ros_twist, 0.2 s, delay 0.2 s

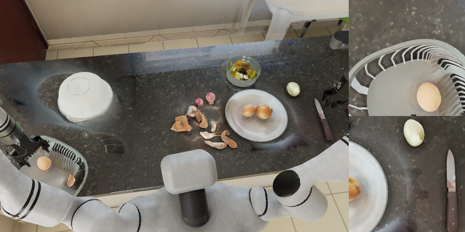R 273 -478 163, 0 -1 -100, -12 -99 1, 20. L 247 440 103, 1 0 -100, 61 -79 1, 60. Camera -137 69 883, 52 -7 -85, -13 -99 0

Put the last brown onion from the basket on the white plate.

right_twist: {linear: {x: 0.000, y: 0.000, z: 0.000}, angular: {x: 0.00, y: 0.00, z: 0.00}}
right_gripper: {position: 0.020}
left_twist: {linear: {x: 0.009, y: 0.004, z: -0.117}, angular: {x: 0.00, y: 0.01, z: 0.08}}
left_gripper: {position: 0.062}
